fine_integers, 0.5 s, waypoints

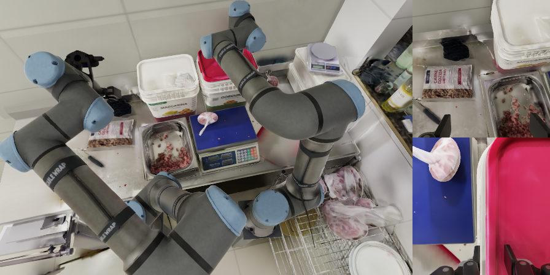R 624 -193 347, 0 0 -100, 99 13 0, 30. L 368 306 516, 47 2 -88, 0 -100 -2, 88. Camera -167 -18 1122, 50 -3 -87, -8 -100 -1
62392,-19296,34667,20734,23592,-26,3029,36824,30637,51633,-30302,26,-7653,8753

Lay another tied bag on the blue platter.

62909,-20923,38858,20694,23632,-36,4972,36824,30637,51634,-30302,27,-7653,8760
